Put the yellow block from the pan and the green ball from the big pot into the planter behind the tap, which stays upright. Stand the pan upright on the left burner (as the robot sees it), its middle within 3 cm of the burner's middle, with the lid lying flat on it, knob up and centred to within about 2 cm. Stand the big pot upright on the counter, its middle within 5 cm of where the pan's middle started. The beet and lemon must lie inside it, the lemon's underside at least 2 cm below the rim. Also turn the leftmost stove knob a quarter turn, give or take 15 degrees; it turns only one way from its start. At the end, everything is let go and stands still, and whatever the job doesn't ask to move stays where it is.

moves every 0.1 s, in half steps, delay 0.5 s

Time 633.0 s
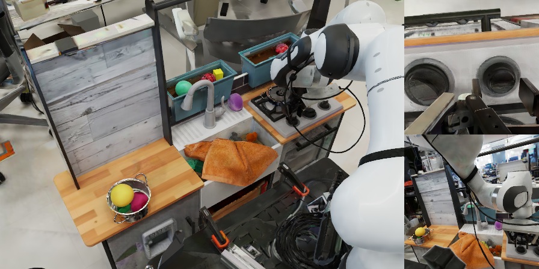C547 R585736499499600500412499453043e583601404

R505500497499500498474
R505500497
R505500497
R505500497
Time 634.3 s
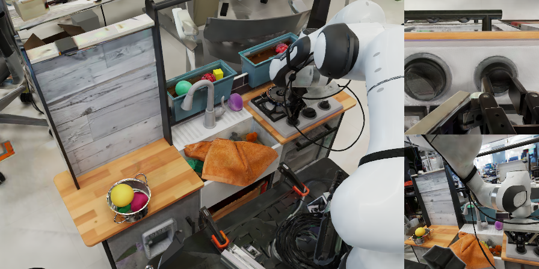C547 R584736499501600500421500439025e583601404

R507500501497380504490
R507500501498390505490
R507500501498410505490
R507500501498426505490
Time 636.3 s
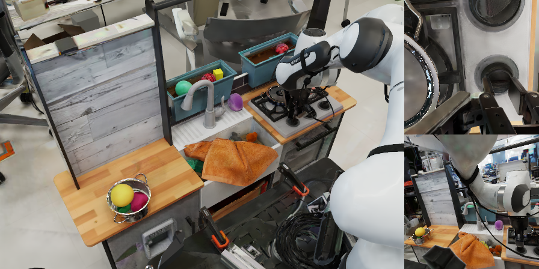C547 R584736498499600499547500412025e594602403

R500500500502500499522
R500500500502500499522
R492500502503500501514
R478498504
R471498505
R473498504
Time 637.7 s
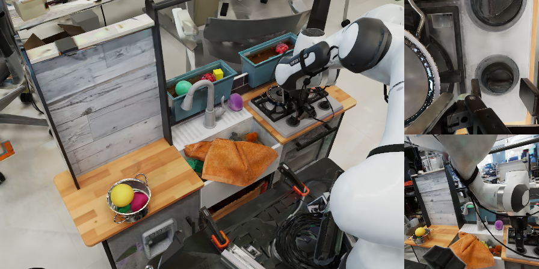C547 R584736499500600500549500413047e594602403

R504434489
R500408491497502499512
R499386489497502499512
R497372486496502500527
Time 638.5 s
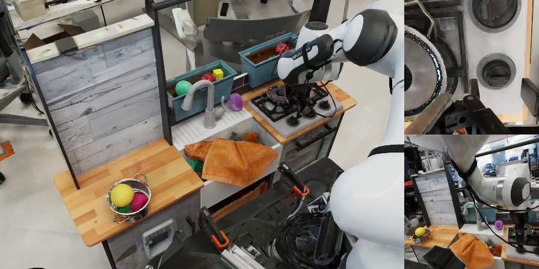C547 R584726500500600502548502412059e595594401

R498462477494500501500
R498484479494500501500
R497494481494500501500
R497496486494500501500
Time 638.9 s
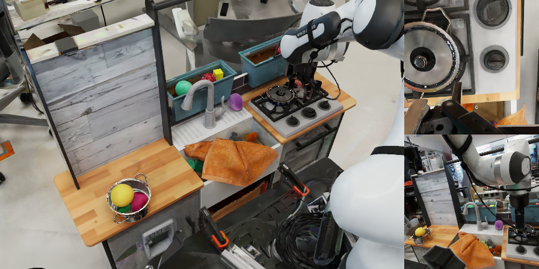C547 R584708501500600503547502412089e595584398

R497492488
R498490492
R500492496
R502494499
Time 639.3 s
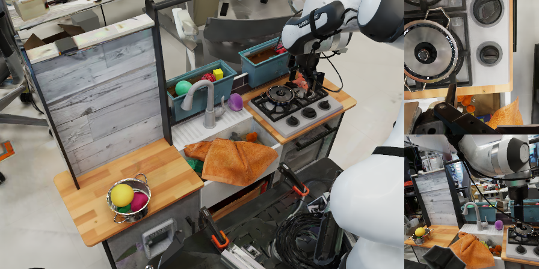C547 R584704500500600502547501412089e595580396

hold
hold
hold
hold
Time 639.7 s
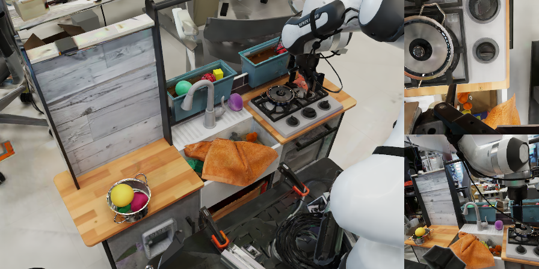C547 R584704498500600500547500412089e595579396

hold
hold
hold
hold
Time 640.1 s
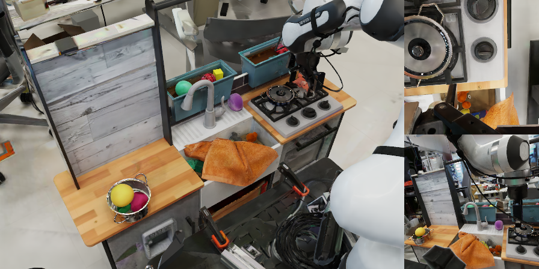C547 R584703498500600499547499412089e595579396

hold
hold
hold
hold
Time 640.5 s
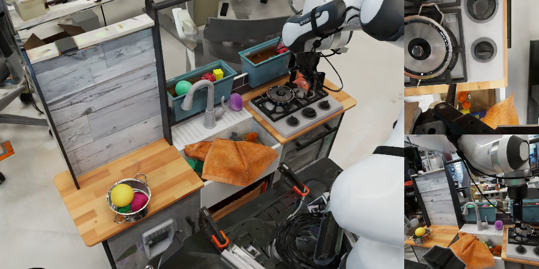C547 R584703498500600499547499412089e595579396

hold
hold
hold
hold
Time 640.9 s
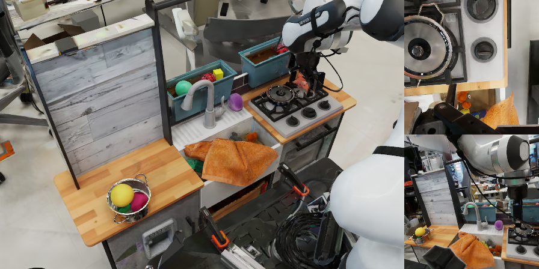C547 R584703498500600499547499412089e595579396

done
